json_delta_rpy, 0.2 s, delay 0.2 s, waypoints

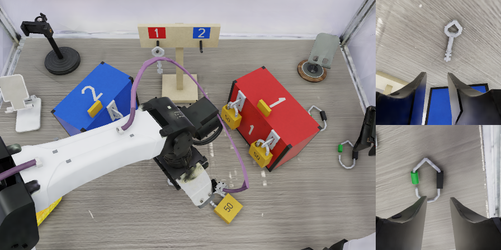R 299 -484 58, 24 -8 -97, -32 -95 -1, 32. L 261 18 92, 5 -10 -99, -60 80 -11, 31. Camera 5 0 720, 48 -2 -88, -1 -100 2

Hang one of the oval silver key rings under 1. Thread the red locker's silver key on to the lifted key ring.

{"right": {"position": {"x": 0.6, "y": 0.1, "z": 0.8}, "rotation": {"roll": -0.3, "pitch": 0.0, "yaw": -0.2}}, "left": {"position": {"x": -5.2, "y": 18.7, "z": -26.1}, "rotation": {"roll": 6.5, "pitch": 0.7, "yaw": -2.0}, "grip": 0.34}}
